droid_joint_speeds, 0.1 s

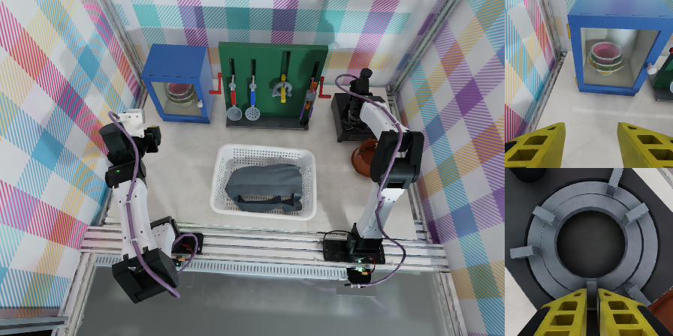R joints 2 115 90 -38 17 33, 482 -339 96, 42 -28 -86, -56 -83 -1, 8. L joints 24 48 43 -21 17 9, 296 385 251, 90 8 -42, 9 -100 0, 43. Camera -182 30 944, 46 2 -89, 5 -100 0

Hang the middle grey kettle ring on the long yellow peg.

[0.04, -0.23, 0.09, -0.24, -0.02, -0.24, 1.00, 0.00, 0.00, 0.00, 0.00, 0.00, 0.00, 0.52]
